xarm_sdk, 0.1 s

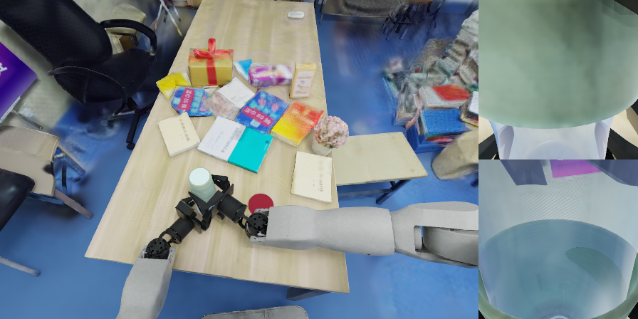R 505 147 161, 65 75 7, -76 65 2, 74. L 499 139 51, 74 -67 -10, -67 -74 0, 69. Base. Head -5 56. Camera 164 55 799, 55 -5 -83, -9 -100 0
right.set_servo_cartesian([505.0, 146.6, 161.3, 17.3, 86.0, 66.4])
right.set_gripper_position(696)
left.set_servo_cartesian([499.4, 138.9, 50.6, 179.0, -84.5, -41.2])
left.set_gripper_position(651)
base.move(0.0, 0.0, 0.0)
head.move(-5.0, 56.4)

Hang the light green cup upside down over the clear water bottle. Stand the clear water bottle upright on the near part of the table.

right.set_servo_cartesian([505.0, 146.6, 159.5, 19.0, 86.7, 67.9])
right.set_gripper_position(363)
left.set_gripper_position(327)
base.move(-0.2, 0.2, 0.0)
